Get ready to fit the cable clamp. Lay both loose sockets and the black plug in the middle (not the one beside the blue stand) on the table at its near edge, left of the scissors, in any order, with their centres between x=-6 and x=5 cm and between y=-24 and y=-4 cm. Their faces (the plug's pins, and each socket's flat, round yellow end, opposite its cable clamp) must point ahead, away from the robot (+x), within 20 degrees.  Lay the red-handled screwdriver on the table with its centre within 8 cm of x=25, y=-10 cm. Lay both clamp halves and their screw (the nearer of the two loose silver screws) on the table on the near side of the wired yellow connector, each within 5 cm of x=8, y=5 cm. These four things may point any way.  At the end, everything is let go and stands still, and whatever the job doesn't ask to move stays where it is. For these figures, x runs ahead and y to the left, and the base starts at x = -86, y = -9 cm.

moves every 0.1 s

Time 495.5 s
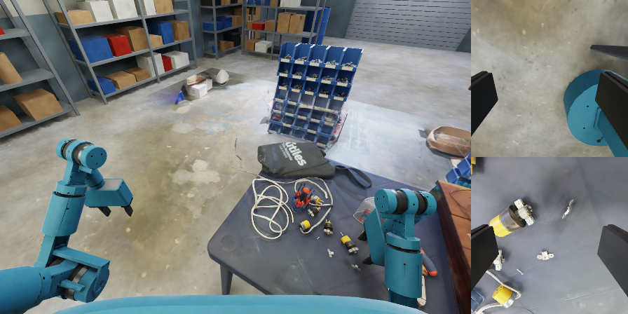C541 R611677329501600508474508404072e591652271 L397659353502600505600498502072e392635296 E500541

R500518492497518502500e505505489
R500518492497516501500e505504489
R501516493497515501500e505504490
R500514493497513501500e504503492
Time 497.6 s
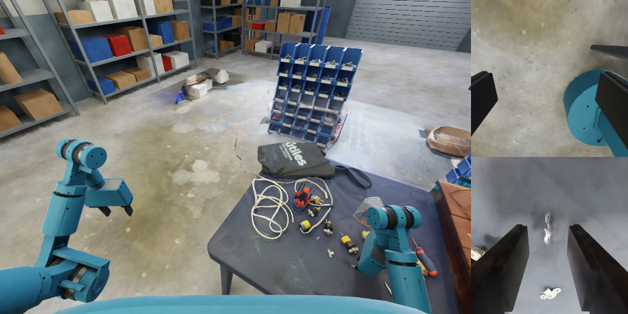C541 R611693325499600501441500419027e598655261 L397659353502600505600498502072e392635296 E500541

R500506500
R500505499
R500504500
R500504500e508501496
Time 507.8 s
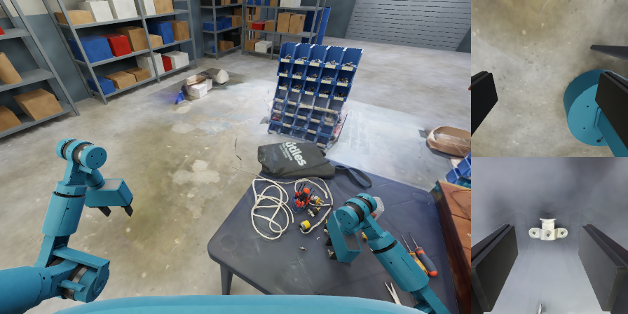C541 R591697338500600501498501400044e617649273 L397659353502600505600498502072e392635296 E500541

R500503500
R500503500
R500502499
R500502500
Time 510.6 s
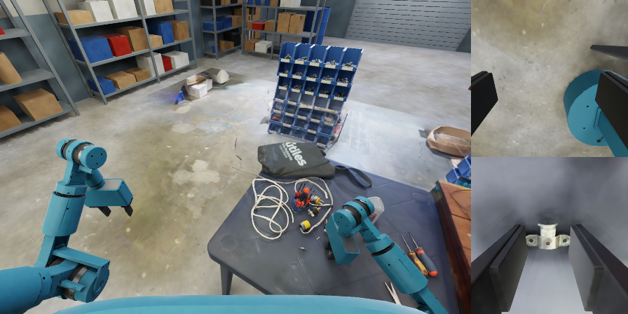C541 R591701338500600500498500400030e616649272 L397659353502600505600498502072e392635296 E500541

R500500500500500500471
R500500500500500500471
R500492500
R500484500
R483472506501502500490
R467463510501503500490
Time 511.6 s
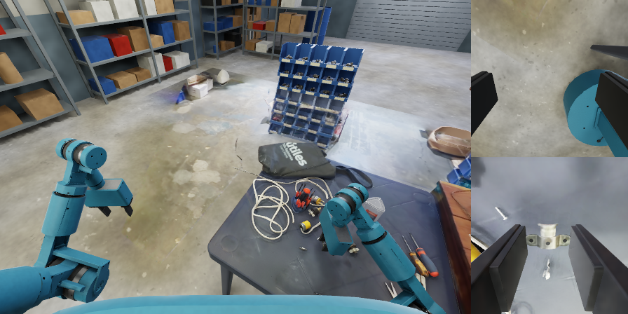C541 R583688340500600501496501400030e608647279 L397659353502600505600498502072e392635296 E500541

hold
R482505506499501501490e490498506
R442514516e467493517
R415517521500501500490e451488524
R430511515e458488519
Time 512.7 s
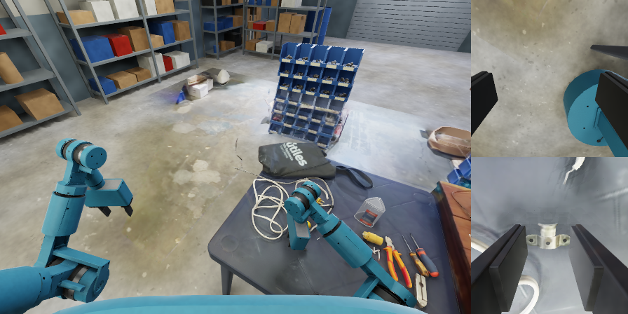C541 R554694346499600500494500400030e593643286 L397659353502600505600498502072e391635296 E500541

R500505500
R500505500
R500504500
R500504500
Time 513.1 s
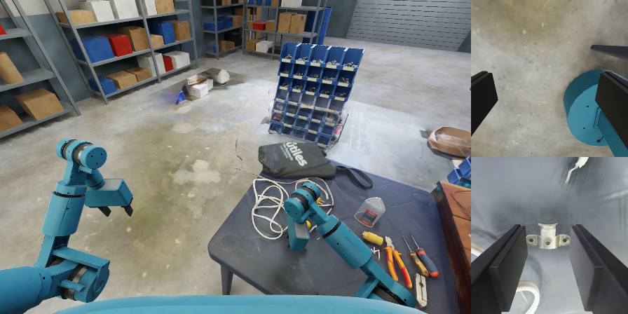C541 R554695346499600500494500400030e593643286 L397659353502600505600498502072e391635296 E500541

R501504500e509499503
R501503500e510498503
R502503500
R500503500
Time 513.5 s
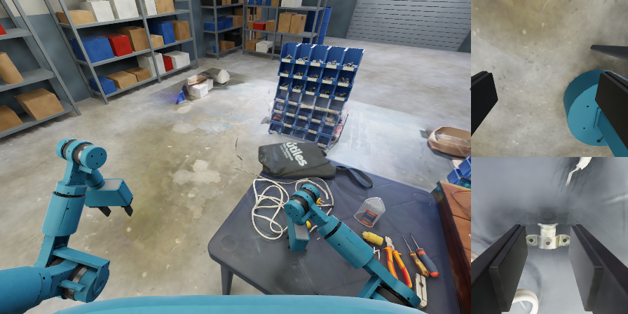C541 R554697346499600500494500400030e595643287 L397659353502600505600498502072e391635296 E500541

R500503500
R500502500
R500502500
R500503500e507499502
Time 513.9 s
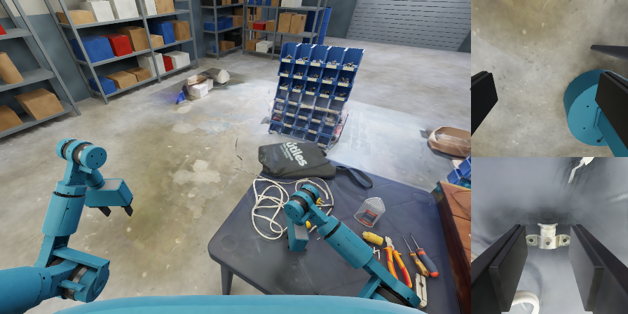C541 R554698346499600500494500400030e595643287 L397659353502600505600498502072e391635296 E500541

R500503499e507498503
R502502500
R501502500
R500502500
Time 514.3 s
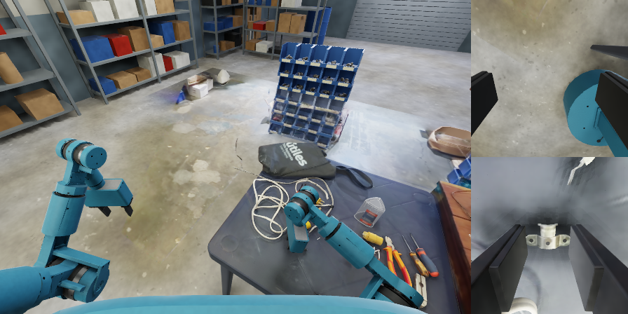C541 R554699346499600500494500400030e597643287 L397659353502600505600498502072e392635296 E500541

R500503500
hold
hold
hold
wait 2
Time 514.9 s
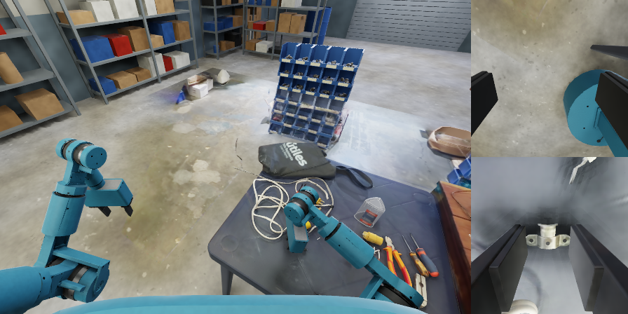C541 R554699346499600501494500400030e597643287 L397659353502600505600498502072e391635296 E500541

R500500500500501500516
R500500500500501500516
R500500500500500500512
hold
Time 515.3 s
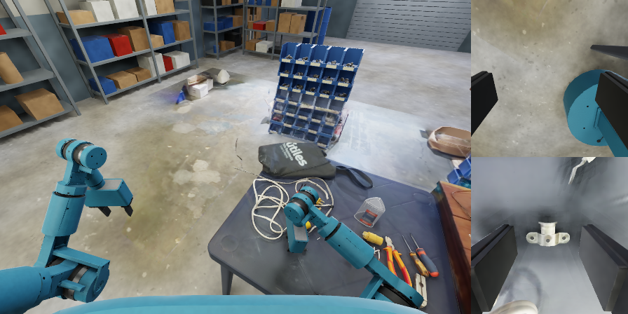C541 R554700346499600500493500400045e597642287 L397659353502600505600498502072e391635296 E500541

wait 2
R500493500
R500486500
R512475503500492500500
R524466506500483500500
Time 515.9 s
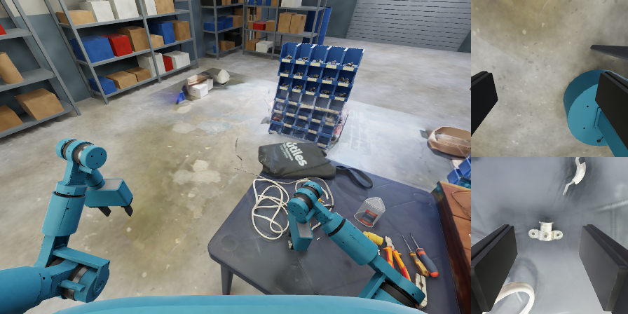C541 R556694346499600499499499400045e598642289 L397659353502600505600498502072e391635296 E500541

R530463508501482500500
R530463508501482500500
R518479505501490500500
R506494503
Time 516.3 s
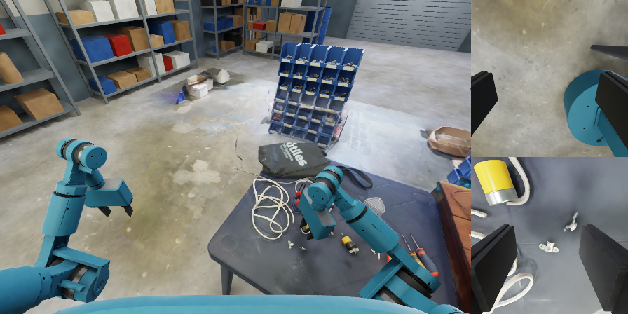C541 R567681349500600501522501402045e608637295 L397659353502600505600498502072e392635296 E500541

hold
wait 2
R504502503500496500500e508497502
R515508509501488500500e529490506
R531514512502481499500e551481508
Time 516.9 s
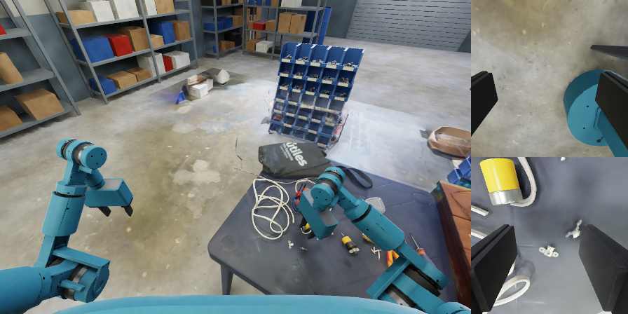C541 R570683351498600502535502406045e615634296 L397659353502600505600498502072e392635296 E500541

R543519509501478498500e561475506
R545519503499482499500e555475503
R534513500498490499500e537482501
R516505500499497499500e515492501
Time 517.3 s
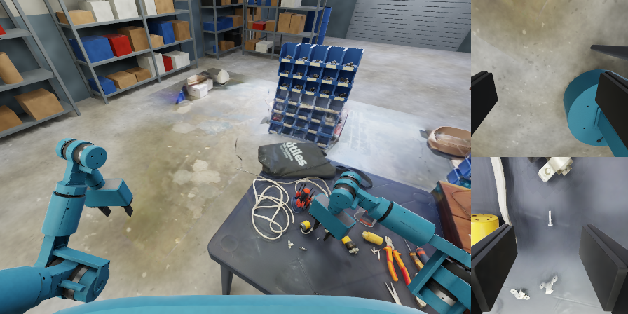C541 R584690352499600500554501416045e634626297 L397659353502600505600498502072e392635296 E500541

R504500500
hold
hold
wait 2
R499504499500498500477
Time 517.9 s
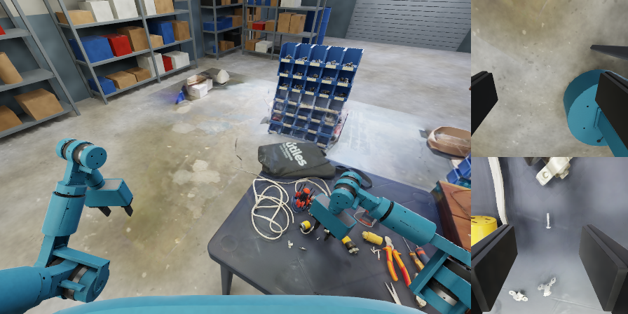C541 R584690352499600501555501416039e635626297 L397659353502600505600498502072e392635296 E500541

R499508499500496500477
R500506499500497500488
R500506499
R500507500
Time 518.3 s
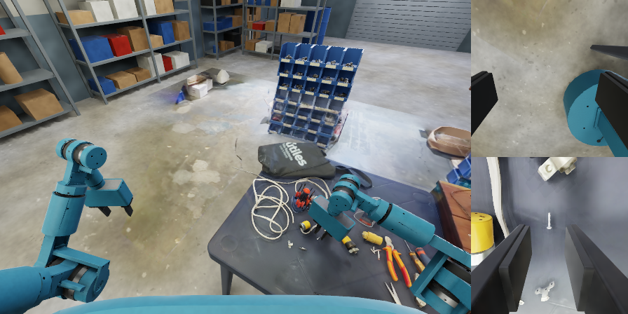C541 R584692352499600501558501418023e635627297 L397659353502600505600498502072e392635296 E500541

R500507500
R500507500
R500506500
R500506500
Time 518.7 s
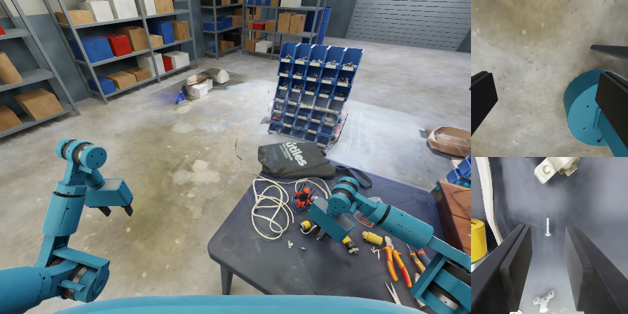C541 R584695352499600501557501418023e635627296 L397659353502600505600498502072e392635296 E500541

R500505500
R500504499
R500504499
R500504500
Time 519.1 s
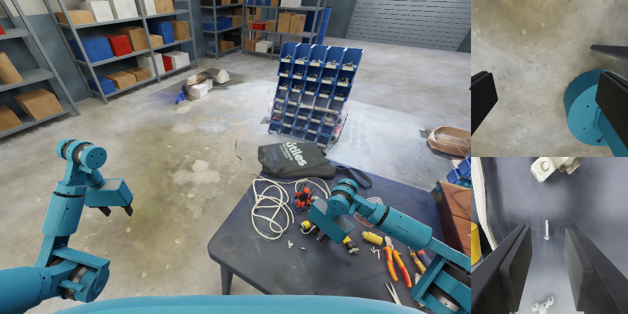C541 R585697352499600501557501418023e634628296 L397659353502600505600498502072e392635296 E500541

R499503500
R499503500
R500503500
R500503500
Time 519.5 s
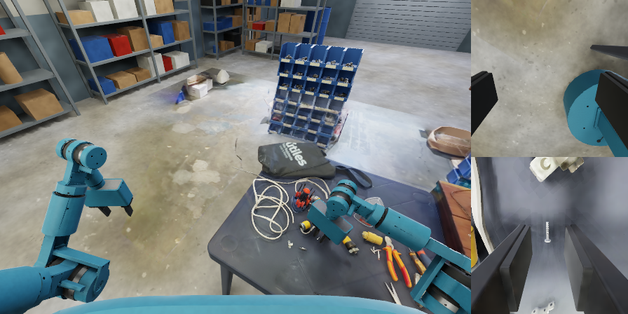C541 R584698352499600501557501418023e634628295 L397659353502600505600498502072e392635296 E500541

R500502500
R500502500
R500502500
R500503500
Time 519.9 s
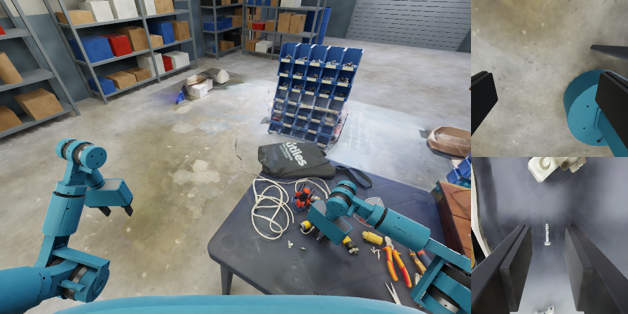C541 R585699352499600501557501418023e634628295 L397659353502600505600498502072e392635296 E500541

R500502500
R500502500
R500502500
R500503500
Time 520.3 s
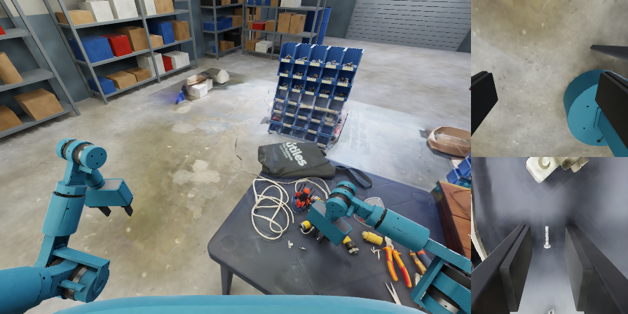C541 R585700352499600501557501418023e634629295 L397659353502600505600498502072e392635296 E500541

R499502500
R499501500
hold
hold
hold
hold
R500501499
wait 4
R500500500500500500477
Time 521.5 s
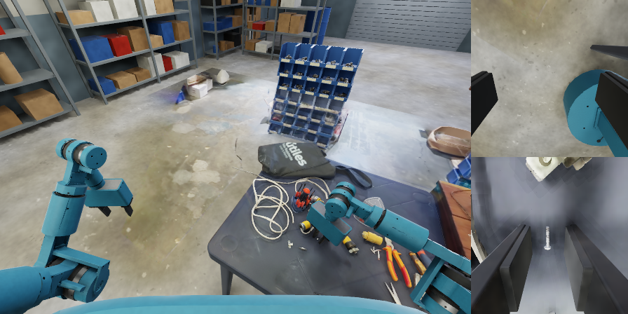C541 R585701352499600501557501418017e634629295 L397659353502600505600498502072e392635296 E500541

R500500500500500500477
R500500499500500500488
hold
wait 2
R500492500
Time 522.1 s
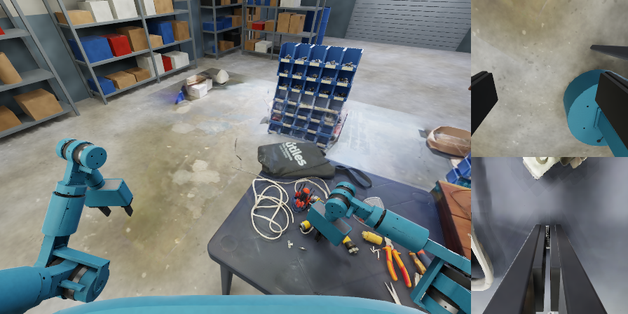C541 R584700352499600501557501418003e634629295 L397659353502600505600498502072e392635296 E500541

R500484500
R490474493500492500498
R480466486500483500498
R476463484500481500498
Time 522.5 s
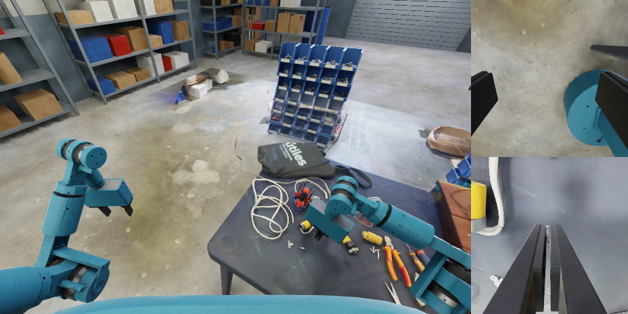C541 R580688347500600500569500428003e634626298 L397659353502600505600498502072e392635296 E500541

R476463485501481500498
R485479492501489501498
R496494499
R500500500
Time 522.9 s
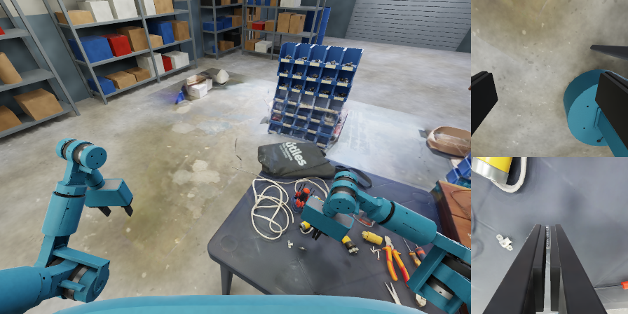C541 R574681344499600501579501438003e632625300 L397659353502600505600498502072e392635296 E500541

hold
R484518490500491499498e489509496
R453549469500473499498e469526487
R444553460499470500498e465530483
R470527476499486500498e481516490
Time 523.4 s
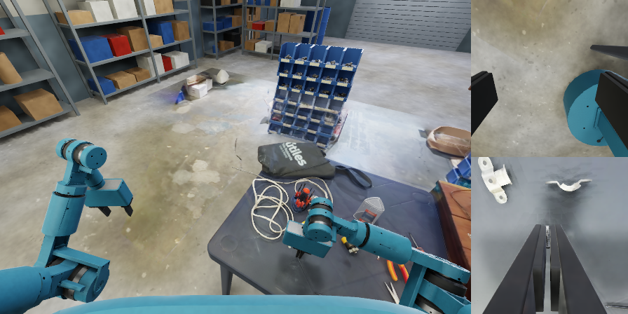C541 R559696333499600500594501465003e623632296 L397659353502600505600498502072e391635296 E500541

R494505494
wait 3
R500501501
R500502500
R500503500
R500503500
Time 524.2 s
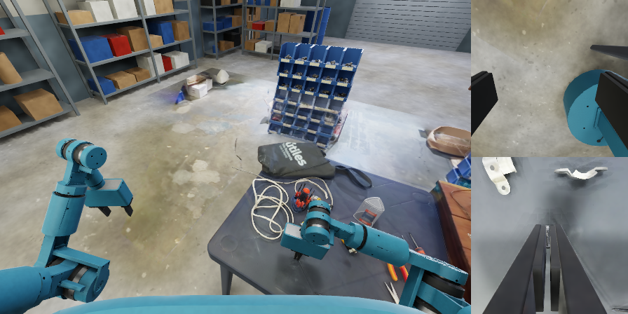C541 R558697333499600501594501465003e622633295 L397659353502600505600498502072e392635296 E500541

R500503500
R500503500
R500502500
R500502500
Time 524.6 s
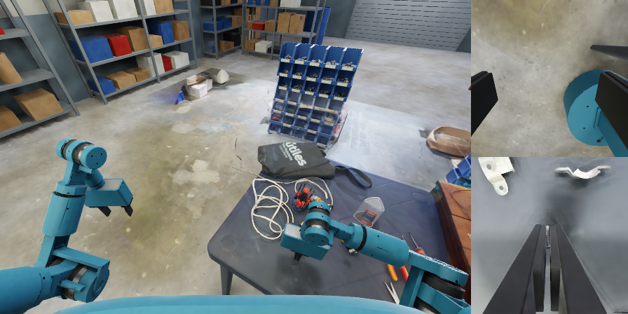C541 R558698333499600501594501465003e622633295 L397659353502600505600498502072e392635296 E500541

R500503500
R500503500
hold
hold
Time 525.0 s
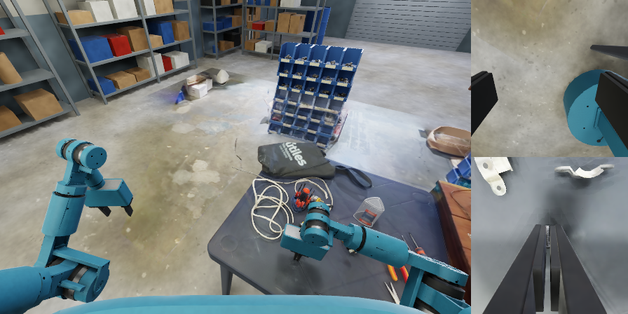C541 R558699333499600501594501465003e622634295 L397659353502600505600498502072e392635296 E500541

hold
hold
R500500500500500500540
R500500500500500500540
R500500500500500500537
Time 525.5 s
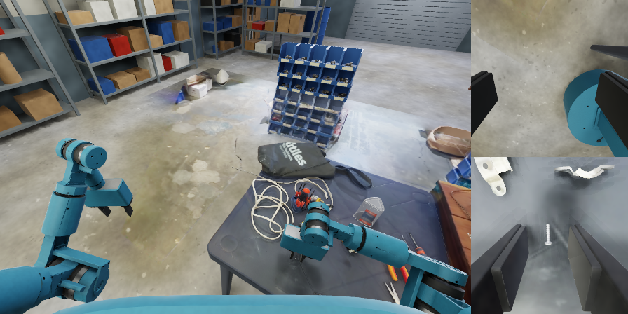C541 R558699333499600501594501465028e622634295 L397659353502600505600498502072e392635296 E500541

R500500500500500500521
R500500500500500500506
hold
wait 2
R500493500
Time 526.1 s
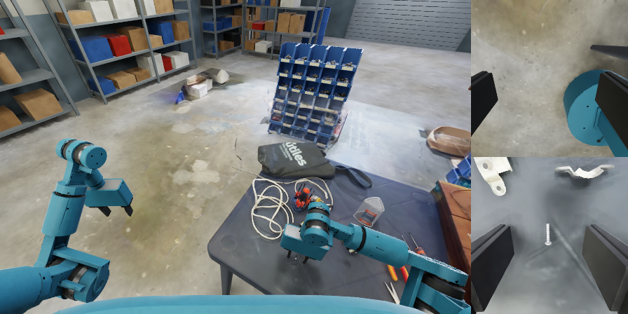C541 R558699333499600501594501465050e622634295 L397659353502600505600498502072e392635296 E500541

R500486500
R512475503500491501500
R524466505500483501500
R531463508500482500500
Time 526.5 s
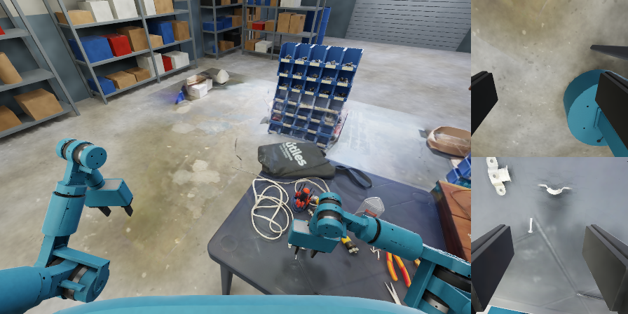C541 R565688334499600500598501482050e628629298 L397659353502600505600498502072e392635296 E500541

R530463507500482500500
R518478505501490500500
R505494503
hold
